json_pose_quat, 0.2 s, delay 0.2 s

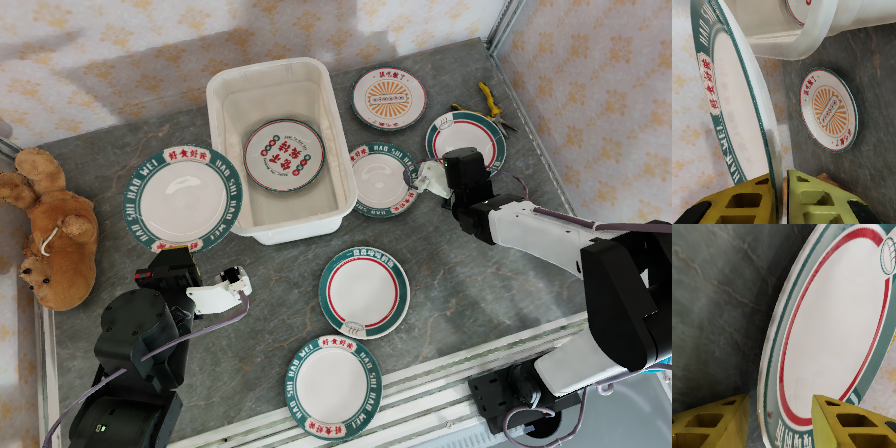R 420 -355 22, 56 -43 -71, 58 -40 70, 32. L 356 192 229, 87 -11 -48, -47 11 -87, 5. Camera 177 13 753, 29 -9 -95, -29 -96 0
{"right": {"position": [0.420, -0.355, 0.022], "rotation": [0.346, 0.822, 0.423, 0.160], "gripper": 0.032}, "left": {"position": [0.356, 0.192, 0.229], "rotation": [0.345, -0.554, 0.660, -0.373], "gripper": 0.005}}

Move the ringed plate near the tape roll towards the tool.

{"right": {"position": [0.433, -0.352, 0.027], "rotation": [0.349, 0.814, 0.429, 0.177], "gripper": 0.000}, "left": {"position": [0.395, 0.127, 0.252], "rotation": [0.311, -0.542, 0.685, -0.374], "gripper": 0.000}}
